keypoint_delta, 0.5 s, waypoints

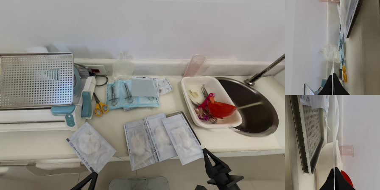R 257 430 42, -32 3 95, 1 -100 3, 1. L -145 424 -30, 48 0 88, 0 100 1, 1. Camera 480, 3 82 57, 100 -3 0

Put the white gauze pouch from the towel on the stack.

R460499520464500482463509483 L503500499499495499499504499
